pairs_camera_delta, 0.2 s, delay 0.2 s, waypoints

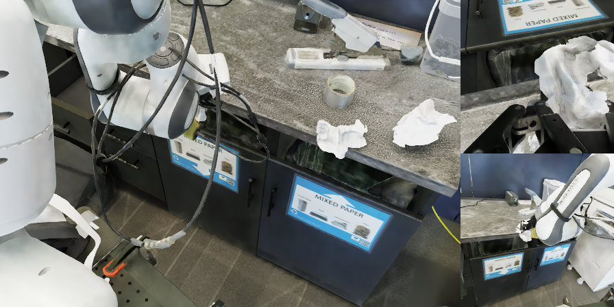R -69 -134 974, 12 11 99, -83 -53 16, 43. Camera 726, 0 -65 -76

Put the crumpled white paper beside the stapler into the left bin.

position x=-14 y=+52 z=+55 rotation rx=+1.4 ry=-0.5 rz=-8.1 grip=-39
